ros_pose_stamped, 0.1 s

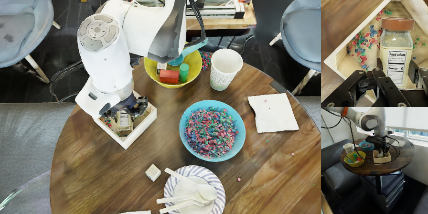R 627 -199 44, 1 0 -100, -8 100 0, 41. Camera 938 -98 728, -45 0 -89, 0 100 0
pose: {position: {x: 0.6265, y: -0.1988, z: 0.0444}, orientation: {x: -0.038, y: 0.999, z: 0.001, w: 0.004}}
gripper: {position: 0.0413}

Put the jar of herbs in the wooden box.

pose: {position: {x: 0.6270, y: -0.1995, z: 0.0452}, orientation: {x: -0.039, y: 0.999, z: 0.000, w: 0.004}}
gripper: {position: 0.0603}
